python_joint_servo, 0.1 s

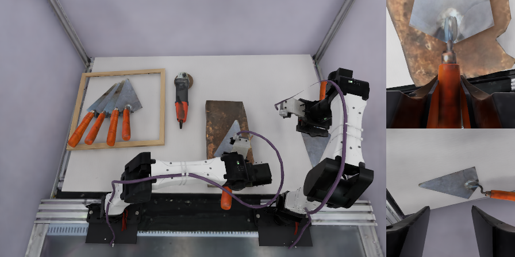R joints -19 86 88 -85 -12 -99, 270 -392 203, 16 17 -97, 98 -15 14, 61. L joints -82 122 109 -70 -33 -69, 126 -112 113, 56 -3 -83, -16 -98 -7, 26. Camera -142 -19 964, 46 4 -88, 2 -100 -3
right.servo_j([-0.328, 1.504, 1.536, -1.485, -0.205, -1.730])
right.gripper.move(0.061)
left.servo_j([-1.434, 2.134, 1.904, -1.219, -0.583, -1.210])
left.gripper.move(0.026)

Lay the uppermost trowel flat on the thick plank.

right.gripper.move(0.060)
left.servo_j([-1.435, 2.135, 1.905, -1.218, -0.609, -1.212])
left.gripper.move(0.000)
